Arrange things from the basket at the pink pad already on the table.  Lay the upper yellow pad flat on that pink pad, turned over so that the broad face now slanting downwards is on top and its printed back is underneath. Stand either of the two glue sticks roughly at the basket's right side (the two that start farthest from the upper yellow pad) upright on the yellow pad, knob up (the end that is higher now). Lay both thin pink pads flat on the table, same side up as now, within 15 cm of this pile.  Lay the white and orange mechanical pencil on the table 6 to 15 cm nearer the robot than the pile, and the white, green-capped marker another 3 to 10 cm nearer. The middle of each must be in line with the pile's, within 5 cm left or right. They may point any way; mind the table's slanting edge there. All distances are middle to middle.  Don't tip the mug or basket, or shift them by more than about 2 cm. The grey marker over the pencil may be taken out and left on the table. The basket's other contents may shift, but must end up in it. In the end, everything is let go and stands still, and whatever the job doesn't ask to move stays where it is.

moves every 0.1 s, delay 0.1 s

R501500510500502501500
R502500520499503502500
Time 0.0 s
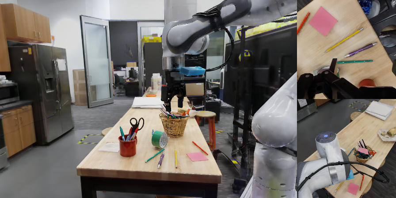C510 R527549438503600497436500423085e616464365

R505501546499508504500
R508501570498511506500
R510502591498513507500
R510503602497514507500
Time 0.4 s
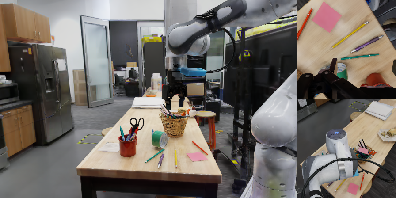C510 R529550449498600496430496429085e614463368

R509505605496515507500
R506506606495515507500
R504507606494515507500
R504507607494514507500
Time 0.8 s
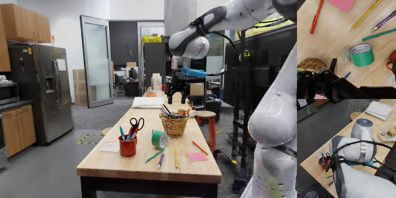C510 R534551480488599493419486444085e601461384

R504508609495514506500
R505509610495513506500
R506511606495510504500
R506511601495506503500
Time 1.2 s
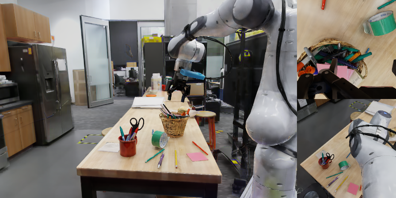C510 R537554510479597493412478458085e587463403

R504510582496503501500
R502507564497500500500
R499503540497498500500
R497498522497498500500
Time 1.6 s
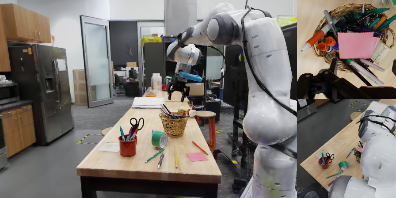C510 R539558529478597492411476462085e578470418

R498495511498498501500
R499493505
R500493502
R501494501
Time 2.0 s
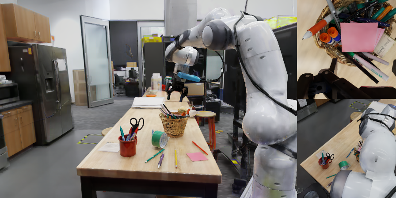C510 R538558533478597491411476461085e576473423

R502496501
R501499501
hold
hold
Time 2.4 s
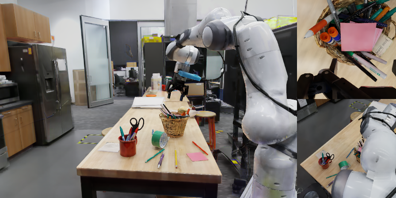C510 R539556533477597490411475461085e576473423

hold
hold
hold
hold
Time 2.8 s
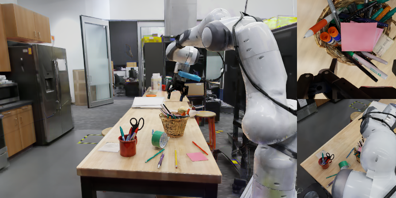C510 R538557533477597489412475461085e575474424

hold
R498505499
R497511499
R493527499500499499500
R490541498
R487551498
R487554499502499500500
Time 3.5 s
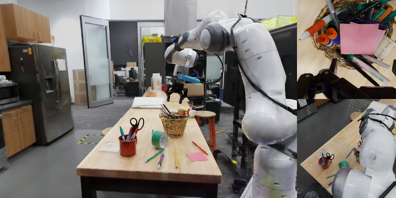C510 R536565533478597487412475460085e574475426

R490546499
R492536499
R495525499503500500500
R496517498503500500500
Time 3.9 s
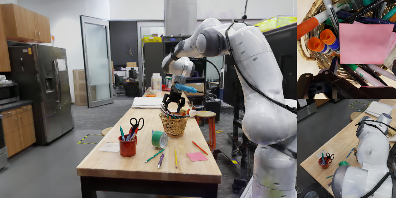C510 R534577532478597486412475459085e571478428

R497512499503501500500
R497509499503501500500
R498507499503501500500
R498506499503501500500
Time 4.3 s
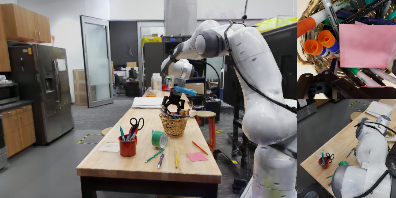C510 R533579532479597486412475459085e571479429

R498505499503501500500
R498505500503501501500
R498504500503501501500
R499503499
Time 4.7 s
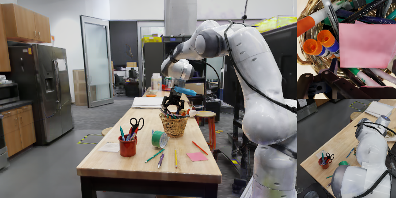C510 R533580532478597487412475460085e571479429

R500501498
R500498497
R500497497
R500497497
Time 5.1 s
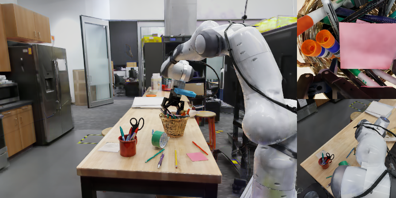C510 R533581532478597489412475460085e571478428

R500497498
hold
hold
hold
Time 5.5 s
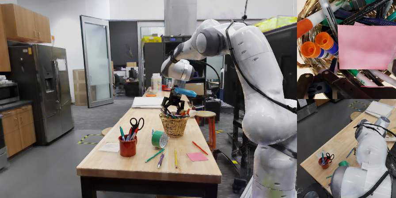C510 R533580532478597489412475459085e571478428

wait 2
R500501501
R500502501
R500502501
R500502501
R500502501
R500502501
R500502501500500499460
R500502501500500499460
R500502501500500499460
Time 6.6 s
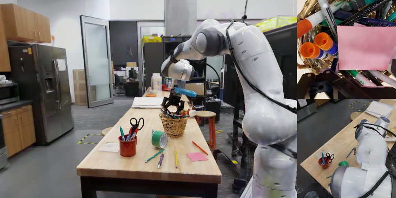C510 R533580531478597489412475459077e571478427

R501502501500500499460
R501502501500500499460
R501502501500500499460
R501502501
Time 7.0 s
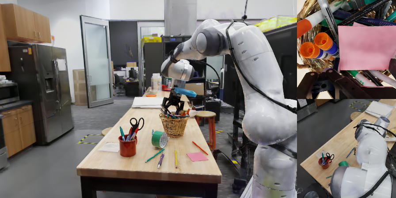C510 R533580531478597489412475459077e571478427

R501502501
R501502501
R501502501
R501500502
R501498503
R502490505
R502483507
R503471508
R503460507
R504459503
R504462500
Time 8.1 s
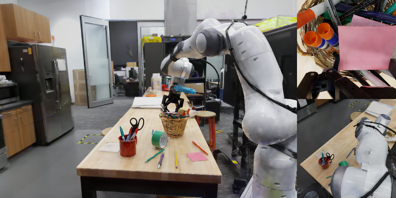C510 R532574535478597491413476458077e571478428

R504471496
R505479494497501500490
R505484493497502500490
R505486493497502500490
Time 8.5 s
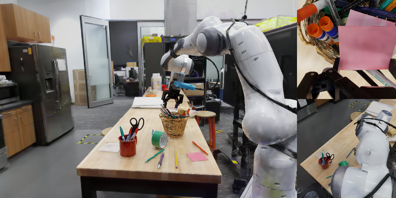C510 R532570536478597491413476457077e572477427

R505486493497502500490
R505486493497502500490
R504487494
R503490496
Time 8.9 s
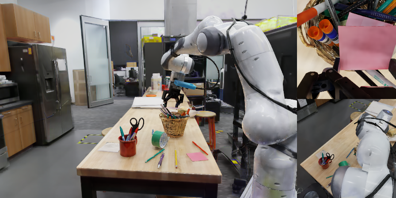C510 R533568534478597489412476459077e572477427

R501495498
hold
R499502500
R499503500
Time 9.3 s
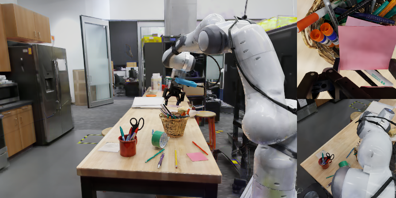C510 R533566534478597489412475460077e573476426

R499503500
R499503500
R500503501
R500503501
R500503501
R500502501
hold
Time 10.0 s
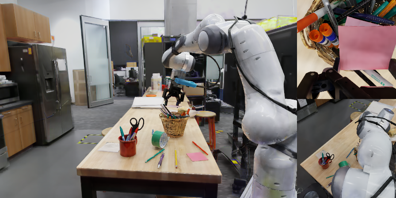C510 R533567534478597489412475460077e573476426

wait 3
R501496494500501499490
R502492488500503499490
R504484466499512495490
R506477444498522493490
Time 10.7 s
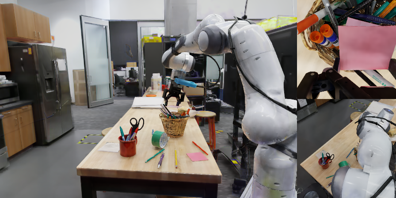C510 R534567533479597488411476462077e573475425

R508478420497535489490
R509482407498542487490
R508489422499534491490
R510500420500536492490
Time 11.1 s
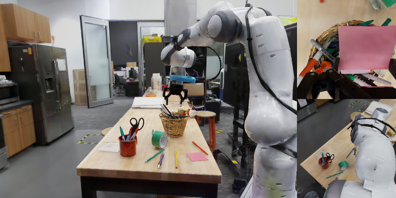C510 R536561513491599490400491497077e580467411

R509505442501526495490
R511512436501532493490
R507510450502524495490
R507516440503532493490
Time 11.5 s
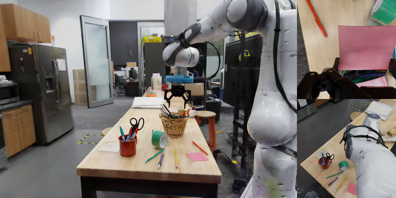C510 R539563498498600491404500527077e588462399

R505512452503524496490
R507518439504533493490
R509523430505539492490
R508520441505533494490
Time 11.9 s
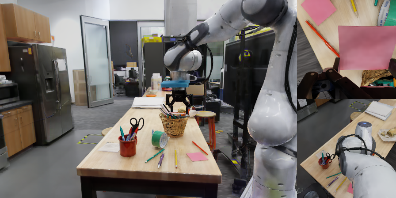C510 R540567485504600493414507551077e593460391

R510526432506538492490
R513530430508543492490
R513525444508535494490
R513530438510538493490
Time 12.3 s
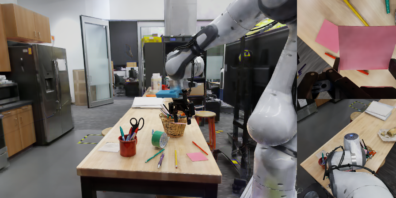C510 R542576464514599495446512583077e598460382

R515536434512542492490
R516543425514549490490
R516548423514545491490
R516549425513539493490
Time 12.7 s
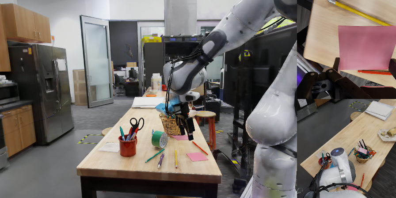C510 R544587444525597498487506599077e600460374

R514540442510527497490
R511531455506517500490
R505517473503510503490
R500508484501506504490e507503487
